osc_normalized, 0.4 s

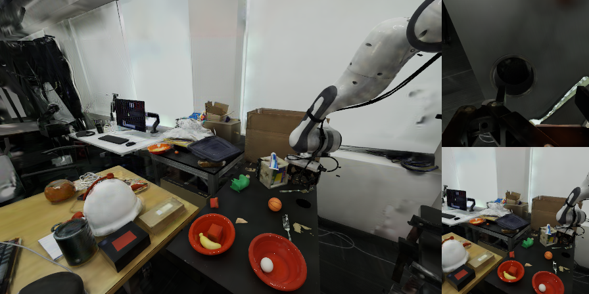R 558 -209 102, -1 2 -100, 100 3 -1, 78. Camera 322 527 563, 70 -61 -36, -66 -76 1

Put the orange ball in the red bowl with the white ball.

[0.120, 0.342, 0.002, 0.007, -0.001, 0.335, -0.77]
